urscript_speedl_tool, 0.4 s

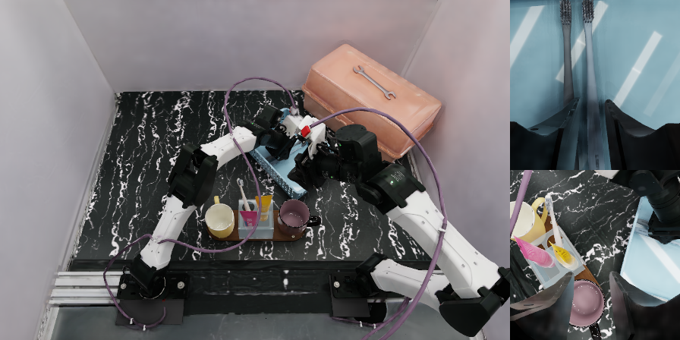R 99 659 393, -72 49 49, 57 2 82, 35. L 105 918 614, 63 72 28, 50 -11 -86, 24. Camera 943, 0 86 51, 100 0 0

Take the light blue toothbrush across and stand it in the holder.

speedl(in_tool([0.000, 0.000, 0.000, 0.00, 0.00, 0.00]), a=5) # right
rq_move(149) # right
speedl(in_tool([0.000, 0.001, 0.000, 0.00, 0.00, -0.01]), a=5) # left
rq_move(255) # left
